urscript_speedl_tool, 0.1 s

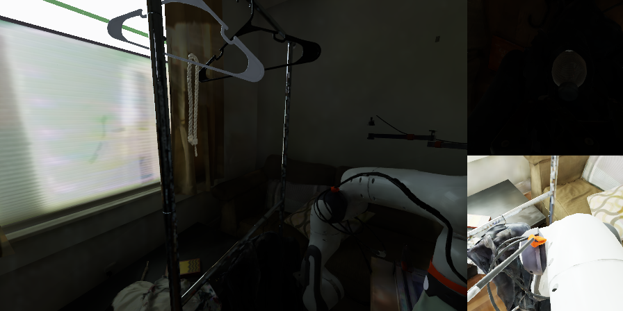R 338 948 749, -2 100 7, -43 5 -90, 52. Camera 824, 0 19 98, 100 0 0

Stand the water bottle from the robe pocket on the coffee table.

speedl(in_tool([-0.003, -0.001, 0.001, 0.00, 0.00, 0.00]), a=5)
rq_move(97)
